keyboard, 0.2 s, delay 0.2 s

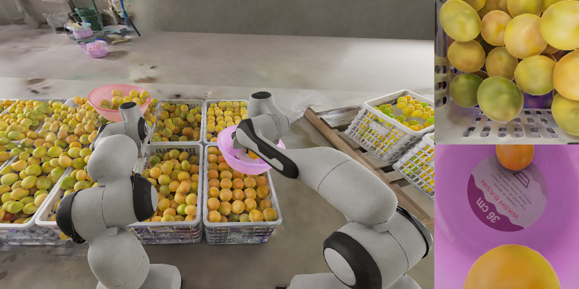R 176 616 559, 7 100 -1, 99 -7 8, 55. L -372 731 672, 0 100 4, 2 4 -100, 78. Camera 1083, 1 72 69, 100 -1 0

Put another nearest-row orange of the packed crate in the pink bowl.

R> d10 f19 w20 l2 x6 L> x1
